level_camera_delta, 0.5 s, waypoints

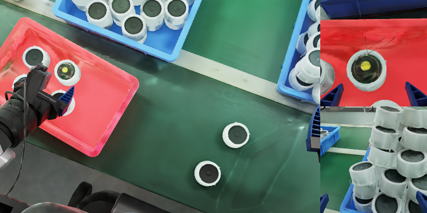R 390 810 114, 7 29 95, 99 5 -9, 102. L -263 961 216, 33 70 63, 89 0 -46, 73. Camera 1047, 0 99 16, 100 0 0

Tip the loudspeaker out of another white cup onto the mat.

L489505502500497500501
